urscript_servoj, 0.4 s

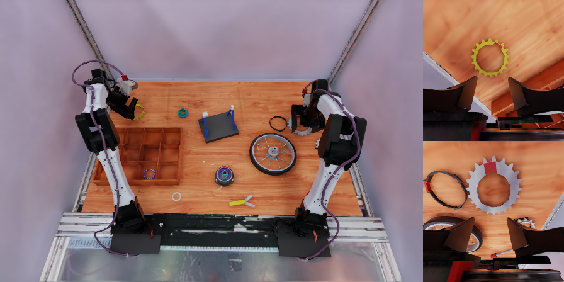R joints -10 118 90 -46 -2 -7, 416 -375 41, 27 -1 -96, -5 -100 0, 83. L joints 20 140 125 -58 24 53, 506 440 45, 38 -30 -87, -59 -80 2, 81. Camera -181 8 936, 51 3 -86, 2 -100 -2
servoj([-0.1721, 2.0584, 1.5711, -0.7969, -0.0342, -0.1231]) # right
rq_move(16) # right
servoj([0.3446, 2.4435, 2.1874, -1.0191, 0.4204, 0.9165]) # left
rq_move(22) # left

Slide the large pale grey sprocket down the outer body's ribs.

servoj([-0.1867, 2.0475, 1.5856, -0.7835, -0.0431, -0.1311]) # right
